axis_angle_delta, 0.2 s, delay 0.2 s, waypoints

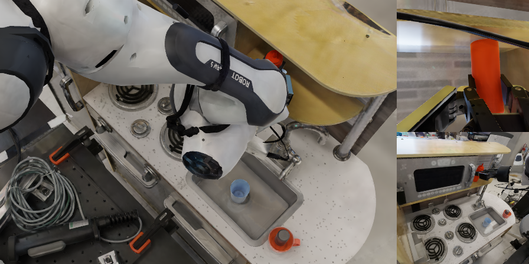R 714 -50 298, 86 32 -41, -34 94 1, 32. Camera 229 -361 1155, 29 32 -90, 74 -67 0

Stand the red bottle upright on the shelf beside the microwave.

position: 0.1 0.0 0.0; rotation: -0.86 0.22 0.45 0.6; gripper: 5.8
